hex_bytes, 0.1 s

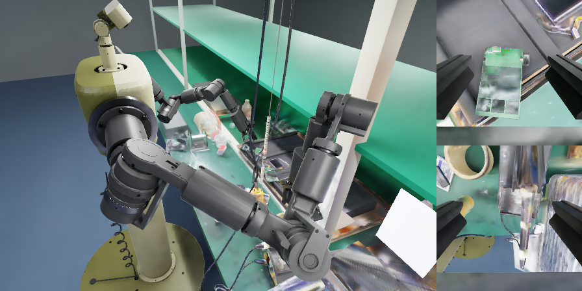R 217 577 498, -2 100 -1, 35 0 -94, 78. L 179 720 1068, 52 85 -12, -22 -1 -98, 71. Camera 828, 0 56 83, 100 0 0

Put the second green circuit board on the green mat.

80080080080080080000080981E7FC8008008000E2
